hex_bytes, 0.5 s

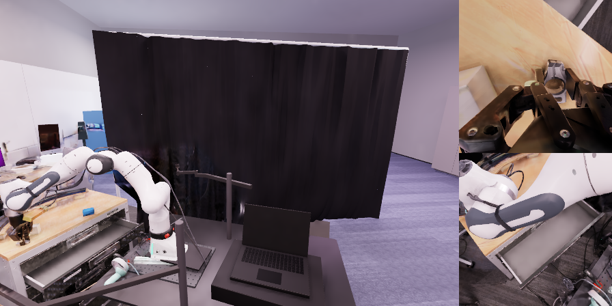R -1097 743 1029, 0 100 -1, 15 -1 -99, 28. Camera 755, 0 24 97, 100 0 0

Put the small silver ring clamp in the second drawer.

A538906768077F788CFF0
